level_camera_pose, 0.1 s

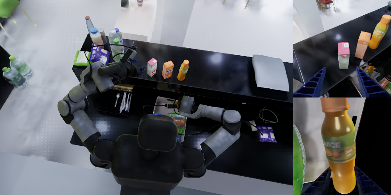R 275 1201 564, 1 89 46, -3 -46 89, 46. L -20 770 598, 60 47 64, 73 1 -69, 60. Camera 1352, 2 89 46, 100 -2 0
R569800391501589546497454589046 L495693399560547564573501431060

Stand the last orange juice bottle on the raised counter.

R569800392501589546498454589030 L495693399560547565573501431060
